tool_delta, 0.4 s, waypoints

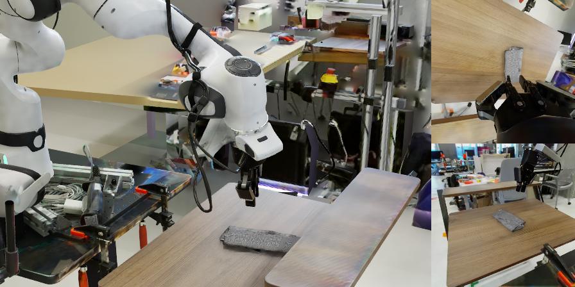R 82 627 1328, 9 95 29, 26 -30 92, 30. Camera 782, 0 35 94, 100 0 0

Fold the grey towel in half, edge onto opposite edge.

done
